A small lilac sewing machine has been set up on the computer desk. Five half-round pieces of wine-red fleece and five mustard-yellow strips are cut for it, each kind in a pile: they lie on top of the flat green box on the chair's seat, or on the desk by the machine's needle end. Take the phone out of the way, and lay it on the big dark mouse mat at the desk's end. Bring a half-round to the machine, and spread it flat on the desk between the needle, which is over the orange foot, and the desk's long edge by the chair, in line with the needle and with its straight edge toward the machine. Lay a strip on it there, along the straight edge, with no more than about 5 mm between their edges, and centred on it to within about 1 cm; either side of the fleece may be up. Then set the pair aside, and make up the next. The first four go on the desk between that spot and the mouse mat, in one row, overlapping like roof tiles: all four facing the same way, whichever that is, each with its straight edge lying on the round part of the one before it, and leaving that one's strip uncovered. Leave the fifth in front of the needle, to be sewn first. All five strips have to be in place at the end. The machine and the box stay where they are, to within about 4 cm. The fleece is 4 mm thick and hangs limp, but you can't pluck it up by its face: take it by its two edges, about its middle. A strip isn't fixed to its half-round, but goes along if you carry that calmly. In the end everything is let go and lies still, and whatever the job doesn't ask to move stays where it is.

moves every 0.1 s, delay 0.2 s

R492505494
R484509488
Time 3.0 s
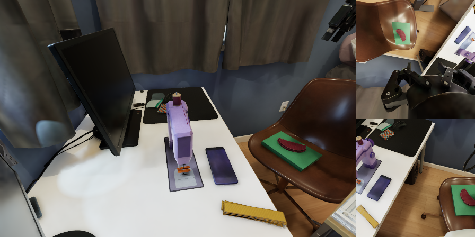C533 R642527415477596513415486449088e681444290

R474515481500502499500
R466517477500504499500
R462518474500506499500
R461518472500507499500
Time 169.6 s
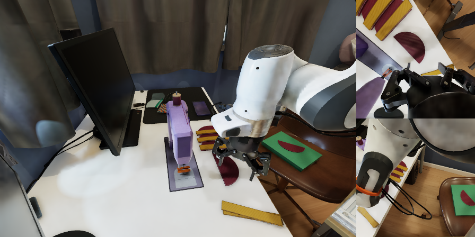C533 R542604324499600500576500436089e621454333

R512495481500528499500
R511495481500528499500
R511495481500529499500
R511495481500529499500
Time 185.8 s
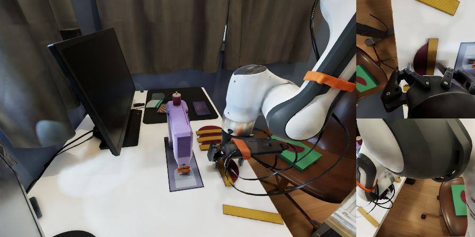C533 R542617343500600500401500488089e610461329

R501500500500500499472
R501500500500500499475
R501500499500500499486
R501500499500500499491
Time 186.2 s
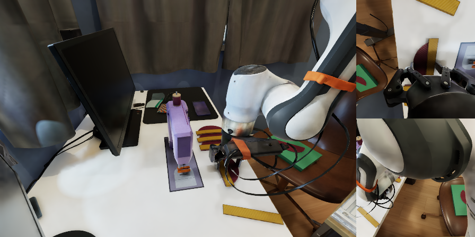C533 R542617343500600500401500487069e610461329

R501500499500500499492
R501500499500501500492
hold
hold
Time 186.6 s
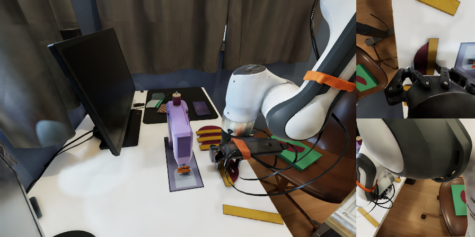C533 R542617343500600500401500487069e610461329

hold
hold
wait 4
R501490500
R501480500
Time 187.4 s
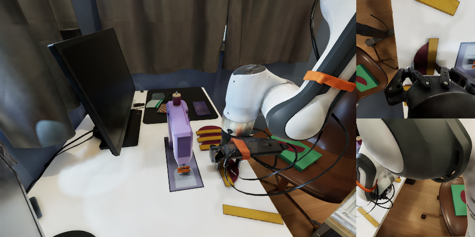C533 R542617343500600500401500488069e611460329

R501463503500497500490
R502448505499495500490
R502445514499487500490
R502447522499480500490
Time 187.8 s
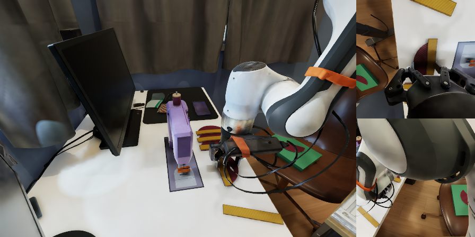C533 R541612343500600501401500488069e613458328

R503460531498475500490
R502473536498473500490
R499484539498472500490
R496490539498471500490
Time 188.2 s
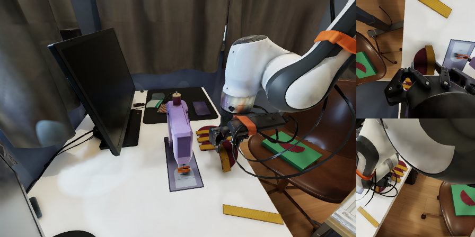C533 R541600352500600502405501468069e620453329

R493493539498470500490
R491495539498470500490
R489497541498470499490
R488498542498469499490
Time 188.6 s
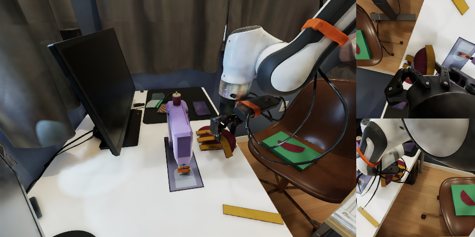C533 R541597364500600502417501445069e622453333

R488498543498469500490
R488498543498469500490
R488498543499470500490
R488498543499470500490
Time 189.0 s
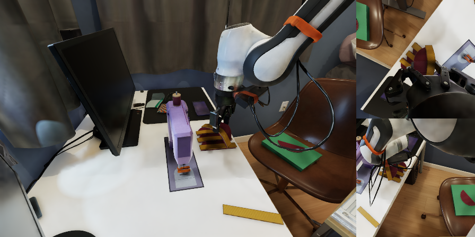C533 R540596378500600501438501422069e622456339

R487498543498469500490
R487498543498469500490
R487498544498469500490
R487498545498470500490
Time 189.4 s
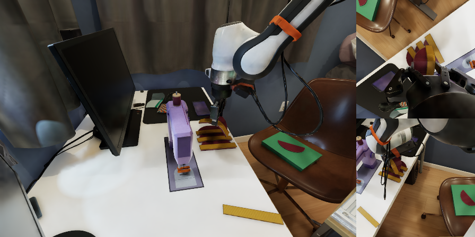C533 R538595390501600501462502408069e621459345

R487504543498470501490
R487510542498470501490
R488523533498471501490
R489531525498475501490
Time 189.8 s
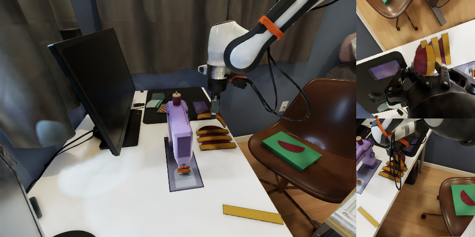C533 R537596401501600501485502401069e620463350

R489528515498481501490
R488526510498487502490
R487521507499491503490
R488518507500494503490
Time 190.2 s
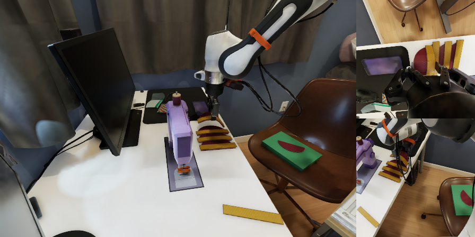C533 R537606405503600500504500400069e617470356

R489515507500495504490
R489511507500496504490
R489509507500496504490
R490508508500496504490
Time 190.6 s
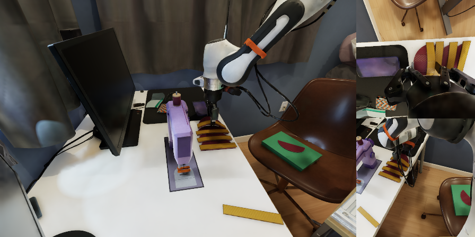C533 R537610405503600500506499400069e615473357

R490508508500496504490
R490508508501496504490
R491509508501497503490
R491506508501497503490
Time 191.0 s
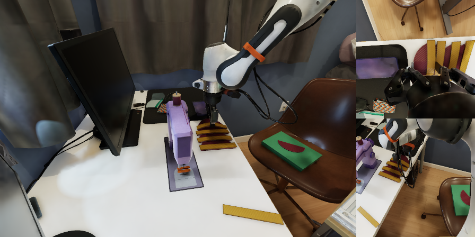C533 R536613405503600499506499400069e614474358

R491503509501497503490
R491501509501497504490
R491499509501497504490
R491499509501497503490
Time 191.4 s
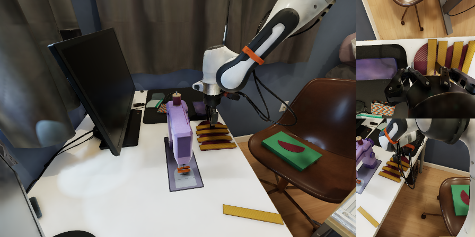C533 R536615405503600499506499400069e614475359

R492499508501497503490
R493500507500498503490
R496501505
R498501502
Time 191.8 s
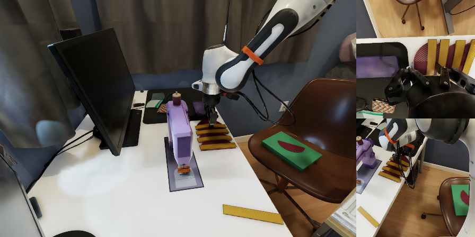C533 R535614406501600500508500400069e614476359

hold
R498500497
R498499497
R499499497
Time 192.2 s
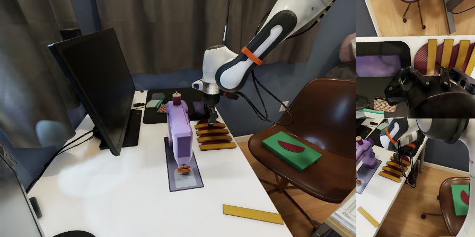C533 R534615408500600500509500400069e614476360

hold
hold
hold
hold
